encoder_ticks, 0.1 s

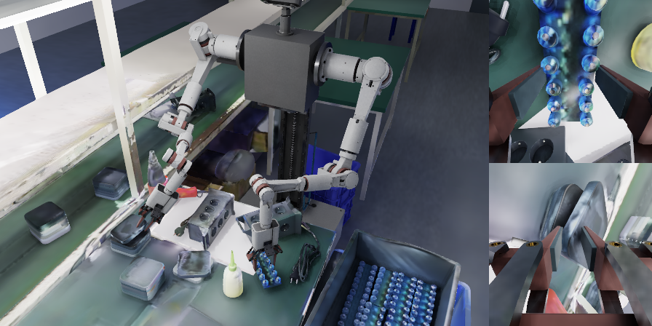R joints 149 -96 -122 -49 -11 100 -8, 653 -255 96, 28 -50 -82, 40 -71 57, 23. L joints -122 -93 129 -75 -18 101 -87, 574 206 41, 0 0 -100, 74 -67 0, 60. Camera 1499 621 1166, -73 -39 -56, -47 88 0
3745,950,665,1494,1919,3191,1952,23,664,993,3516,1200,1844,3196,1058,60

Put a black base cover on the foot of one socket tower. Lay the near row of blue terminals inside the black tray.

3751,954,670,1481,1920,3206,1941,4,660,994,3514,1180,1842,3215,1052,48
